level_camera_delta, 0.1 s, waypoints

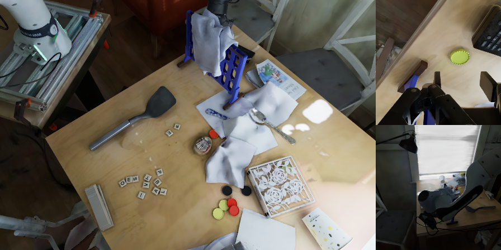R 94 759 751, -12 90 -42, 97 1 -24, 56. Camera 820, 0 89 45, 100 0 0

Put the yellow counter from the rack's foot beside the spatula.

R504552486501500498499
